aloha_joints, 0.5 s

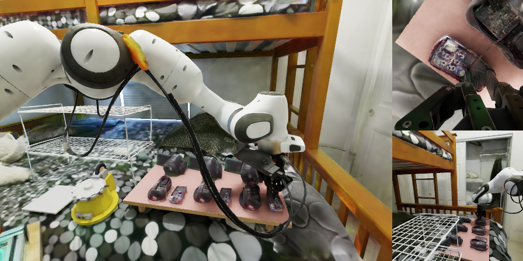R joints 1 54 -18 -73 21 134 -14, 767 -166 104, 15 -3 -99, 15 99 -1, 22. Camera 217 -471 509, 57 77 -30, 80 -60 -2
[0.014, 0.941, -0.320, -1.274, 0.366, 2.335, -0.247, 0.25]

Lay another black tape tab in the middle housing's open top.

[0.018, 0.938, -0.324, -1.274, 0.360, 2.320, -0.241, 0.25]
